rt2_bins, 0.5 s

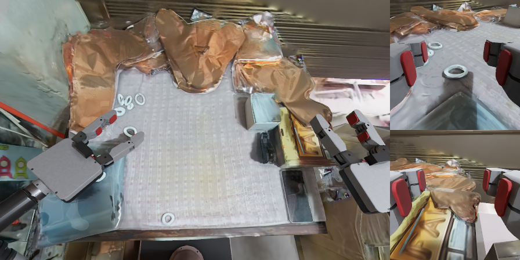R 544 -459 148, 98 11 -19, 11 -99 -3, 106. L 567 192 55, 74 -60 -32, -64 -77 -5, 106. Camera 329 0 623, 36 -6 -93, -4 -100 5

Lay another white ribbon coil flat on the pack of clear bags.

0 128 128 128 128 128 128 1 127 128 105 127 129 137 71
